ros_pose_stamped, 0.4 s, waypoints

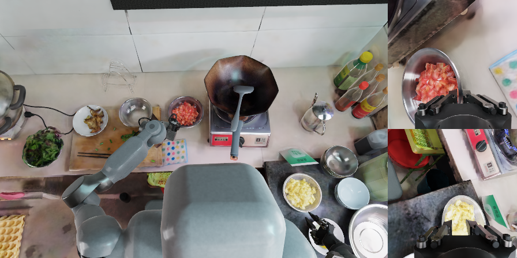R 89 -468 155, 69 13 -71, 70 -35 62, 27. L 556 34 29, 45 -37 -81, -76 32 -57, 10. Camera 8 1 1255, 40 -3 -92, -4 -100 1
right_pose: {position: {x: 0.0890, y: -0.4676, z: 0.1548}, orientation: {x: 0.748, y: 0.545, z: 0.342, w: 0.165}}
right_gripper: {position: 0.0269}
left_pose: {position: {x: 0.5557, y: 0.0342, z: 0.0291}, orientation: {x: -0.504, y: 0.807, z: -0.291, w: 0.096}}
left_gripper: {position: 0.0098}

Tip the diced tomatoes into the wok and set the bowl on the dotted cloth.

right_pose: {position: {x: 0.0890, y: -0.4676, z: 0.1548}, orientation: {x: 0.747, y: 0.546, z: 0.342, w: 0.165}}
right_gripper: {position: 0.0279}
left_pose: {position: {x: 0.5571, y: 0.0342, z: 0.0299}, orientation: {x: -0.503, y: 0.807, z: -0.295, w: 0.095}}
left_gripper: {position: 0.0000}
